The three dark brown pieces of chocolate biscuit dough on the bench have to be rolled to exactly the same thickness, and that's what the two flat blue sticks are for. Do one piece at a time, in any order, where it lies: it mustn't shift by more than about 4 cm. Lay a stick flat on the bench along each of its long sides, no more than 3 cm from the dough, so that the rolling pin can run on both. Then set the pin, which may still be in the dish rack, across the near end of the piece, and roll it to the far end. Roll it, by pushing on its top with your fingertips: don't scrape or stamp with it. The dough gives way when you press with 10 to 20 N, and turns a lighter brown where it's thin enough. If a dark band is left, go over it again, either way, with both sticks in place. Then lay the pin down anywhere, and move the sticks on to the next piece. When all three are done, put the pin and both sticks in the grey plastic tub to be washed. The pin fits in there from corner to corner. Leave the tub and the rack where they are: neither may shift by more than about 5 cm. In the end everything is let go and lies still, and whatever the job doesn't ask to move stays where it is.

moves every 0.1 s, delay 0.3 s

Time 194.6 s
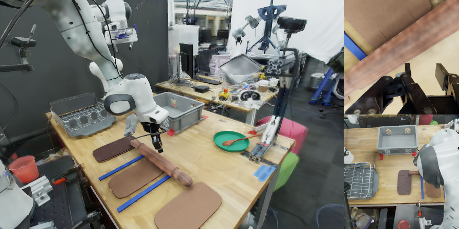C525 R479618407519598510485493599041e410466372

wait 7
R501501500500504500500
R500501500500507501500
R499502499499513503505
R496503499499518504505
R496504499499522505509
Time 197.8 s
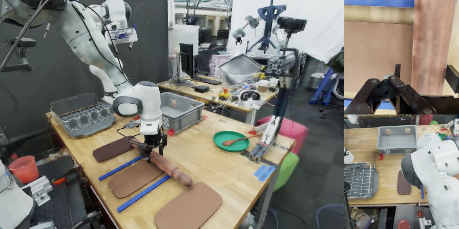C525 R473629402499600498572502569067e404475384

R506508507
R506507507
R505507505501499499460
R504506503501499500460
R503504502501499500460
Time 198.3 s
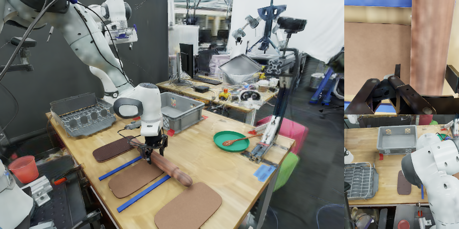C525 R473630403500600499573501569067e405476384

R501504501501499500460
R501503501500499500460
R501503501500499500460
R501503501
R501503501
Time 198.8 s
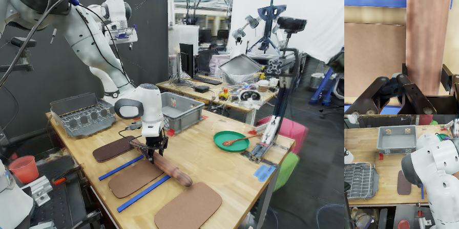C525 R474631404500600499573500569049e405477385

R501503501
R501503501
R501492501
R501480501
R501481501
R501481501
R499482501
R498484501
R497484501
R497485502
R496488501
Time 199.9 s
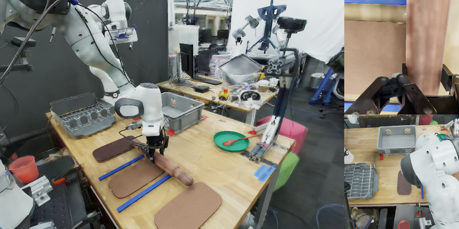C525 R475630403501600499572500569049e404476385

R495493499
R495498496
R496501496
R499503497
R501502500
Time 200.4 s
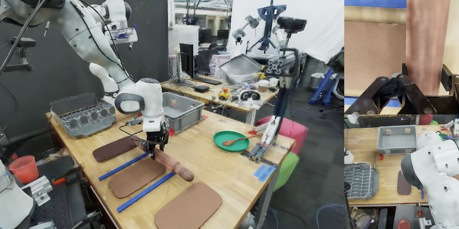C525 R475626405500600500572500570049e403474383

R503502501
R503501502
R503501502
R503501502
R504501502
R503501501
R503502501
R502502501
R502502501
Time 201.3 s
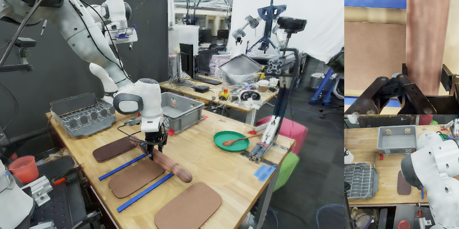C525 R474626404500600499572501569049e403473383

R502502501
R509501513
R517499525
R523500536
R526503542
R525505537
R527509535
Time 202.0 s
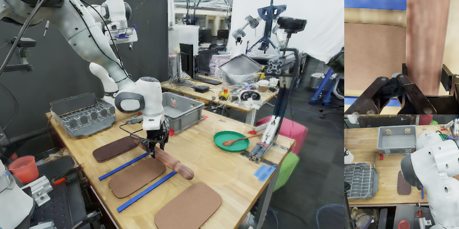C525 R477624409501600500572499569049e403475384

R528512534
R525512530498501502490
R523517526
R520521522
R514522513
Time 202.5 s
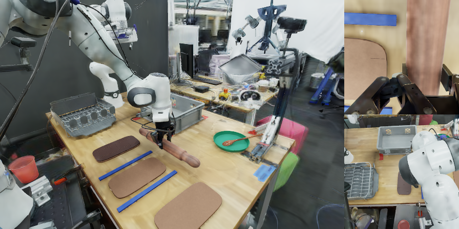C525 R484624423501600501572498569049e405481388

R509523507
R504519502
R500516501
R499511501
R499508501
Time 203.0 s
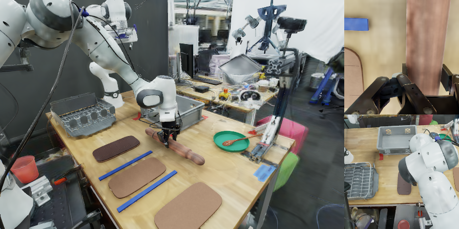C525 R490630429502600499572499569049e407489392

R499506501
R499506501
R499506501
R498507501
R499506501501501502518
R499504501501500502518
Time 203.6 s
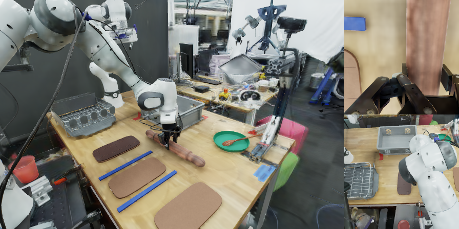C525 R491632429502600499572500569049e408491393

R499503501501500501518
R498504500500500501512
R496505498
R496505498
R497505498
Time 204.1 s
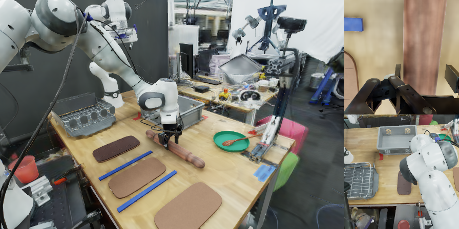C525 R491632430501600500573500569067e409492393

R498504499
R499503499
hold
hold
R501485501
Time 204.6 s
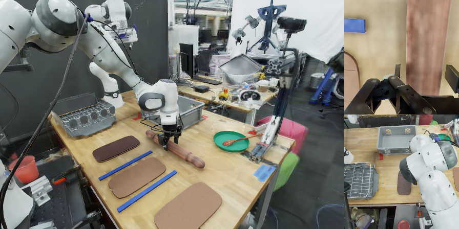C525 R490633429500600499573501569067e409492393

R501471501
R495451498501496500500
R487434493500492500500
R473441484499483501495
R459454474499477501495
